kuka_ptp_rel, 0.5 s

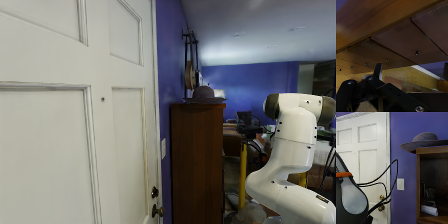R joints -119 14 24 -134 81 132 -21, 554 109 -458, 33 77 -55, 62 26 74, 88. Camera -623 96 101, 87 47 -13, 47 -88 -3

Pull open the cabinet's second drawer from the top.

PTP_REL {A1 2.28, A2 6.99, A3 1.44, A4 5.83, A5 1.82, A6 3.58, A7 -0.34}
GRIP(78.9)
